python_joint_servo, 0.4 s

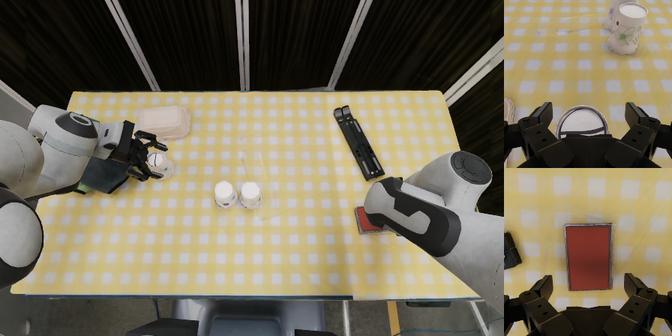R joints -3 7 -13 -147 4 153 18, 432 -379 89, -1 0 -100, -99 -14 1, 85. L joints 17 30 2 -116 -50 117 96, 541 286 75, 1 -70 -71, -100 -4 2, 85. Camera 224 -20 867, 37 4 -93, 7 -100 -1
right.servo_j([-0.057, 0.116, -0.227, -2.561, 0.064, 2.668, 0.308])
right.gripper.move(0.085)
left.servo_j([0.304, 0.522, 0.027, -2.022, -0.872, 2.050, 1.682])
left.gripper.move(0.085)

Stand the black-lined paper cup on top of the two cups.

left.servo_j([0.294, 0.548, 0.035, -2.009, -0.904, 2.064, 1.708])
